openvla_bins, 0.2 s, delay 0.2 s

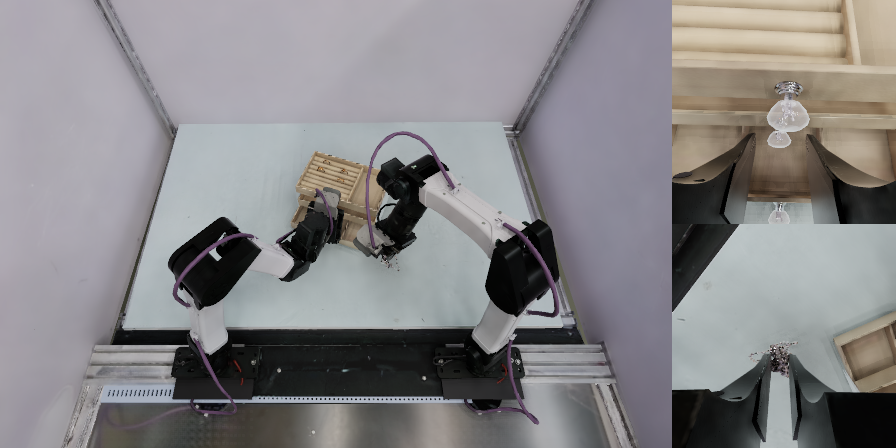R 115 72 892, -39 74 55, -69 -63 37, 14. L -10 -16 1049, 34 -58 74, 94 28 -20, 40. Camera 952, -1 -51 -86

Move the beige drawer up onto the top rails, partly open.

128 128 128 128 128 128 0 128 128 128 128 128 128 117
